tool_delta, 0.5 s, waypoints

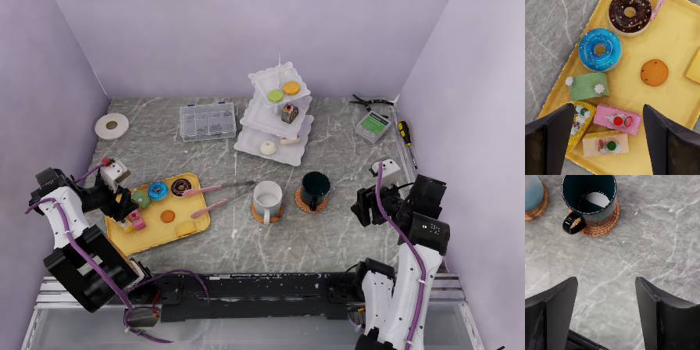R 284 747 368, -37 59 71, 89 0 46, 59. L -362 816 412, 52 60 61, 74 4 -67, 66. Camera 944, 2 86 52, 100 -2 0

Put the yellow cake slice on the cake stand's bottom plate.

R500500500500500500501 L452496462504511493501
